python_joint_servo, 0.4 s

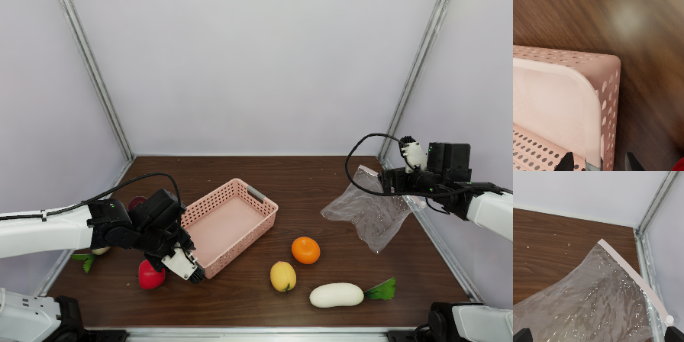R joints 1 62 44 -11 2 -9, 362 -401 207, 87 -2 -49, 6 -99 15, 95. L joints -52 70 43 -36 -4 84, 186 183 87, 32 -31 -89, -64 63 -45, 39. Camera -173 1 651, 78 0 -63, 0 -100 0
right.servo_j([0.018, 1.089, 0.764, -0.185, 0.027, -0.160])
right.gripper.move(0.095)
left.servo_j([-0.908, 1.220, 0.752, -0.637, -0.066, 1.464])
left.gripper.move(0.039)

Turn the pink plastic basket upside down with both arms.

left.servo_j([-0.910, 1.235, 0.751, -0.609, -0.072, 1.455])
